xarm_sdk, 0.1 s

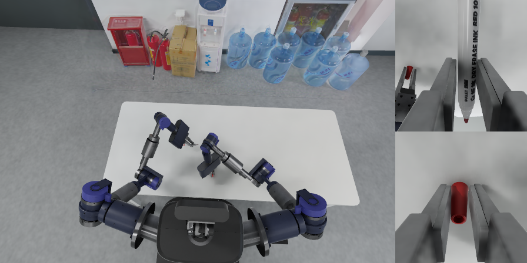R 310 -64 22, -18 -18 -97, 71 -70 0, 13. L 477 79 113, -15 -57 -81, 97 -26 0, 14. Camera -95 7 1405, 46 3 -89, 5 -100 0
right.set_servo_cartesian([310.1, -63.5, 22.1, 179.9, 14.6, 45.2])
right.set_gripper_position(125)
left.set_servo_cartesian([477.4, 79.1, 113.0, 179.7, 36.4, 75.0])
left.set_gripper_position(135)

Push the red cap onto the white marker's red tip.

right.set_servo_cartesian([310.6, -63.9, 35.9, 179.9, 14.6, 45.2])
right.set_gripper_position(0)
left.set_servo_cartesian([477.5, 79.2, 113.0, 179.7, 36.4, 75.0])
left.set_gripper_position(0)
